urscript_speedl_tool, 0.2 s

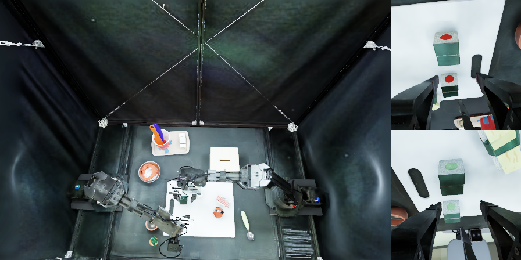R -40 1141 185, 1 95 -31, 100 -2 -5, 53. L -72 1140 104, 0 97 24, -100 -2 7, 52. Camera 1221, 1 89 46, 100 -1 0

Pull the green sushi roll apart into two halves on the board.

speedl(in_tool([-0.034, 0.097, -0.135, 0.05, -0.01, -0.03]), a=5) # right
rq_move(30) # right
speedl(in_tool([-0.059, 0.089, -0.127, 0.00, 0.01, -0.02]), a=5) # left
rq_move(32) # left
